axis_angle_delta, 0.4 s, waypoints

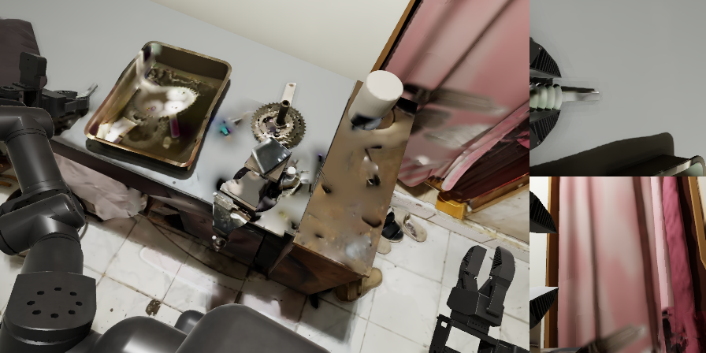R 450 -389 220, 98 -2 22, 22 8 -97, 56. L 493 731 5, 71 5 -71, 6 -100 0, 35. Camera 133 39 826, 40 9 -91, 39 -92 9

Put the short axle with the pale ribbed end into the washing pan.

right position: 0.0 0.0 0.0; gripper: 5.8
left position: 0.3 -0.1 0.1; rotation: 0.11 -0.04 -0.99 0.3; gripper: 0.0
